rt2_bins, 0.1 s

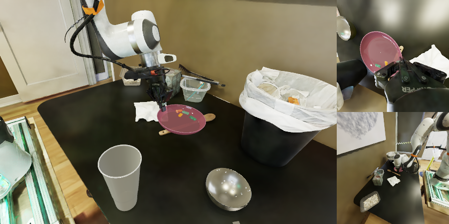R 514 -24 110, 3 -34 -94, -17 93 -34, 3. Camera 127 -486 497, 56 62 -56, 76 -65 5

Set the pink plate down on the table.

0 123 122 124 128 128 121 254
